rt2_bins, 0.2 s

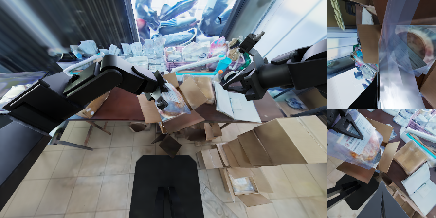R 441 -183 377, 41 41 -81, 71 -71 0, 0. L 500 7 288, 32 -65 -69, -27 63 -73, 12. Base. Camera 219 23 615, 50 1 -87, 1 -100 0

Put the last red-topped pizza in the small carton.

0 128 128 128 128 128 128 255 134 129 120 132 127 130 255 128 128 128
